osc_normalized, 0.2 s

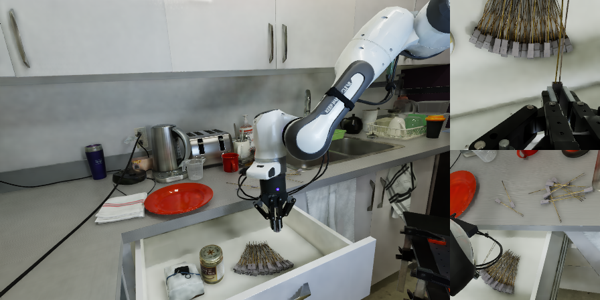R 552 145 -10, -9 8 -99, -79 -61 3, 11. Camera 368 707 383, 51 -83 -24, -86 -51 -7

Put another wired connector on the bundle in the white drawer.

[0.005, -0.006, -0.236, 0.000, 0.000, 0.000, 1.00]
